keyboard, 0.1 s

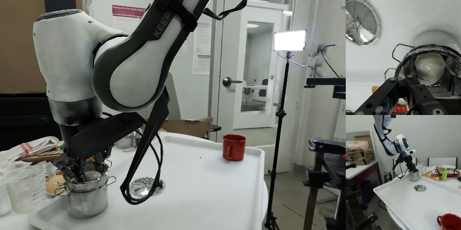R -187 238 445, -4 95 31, -59 23 -77, 39. Camera 323, 0 20 98, 100 -1 0

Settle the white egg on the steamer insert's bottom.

> a1 e1 j2 x39
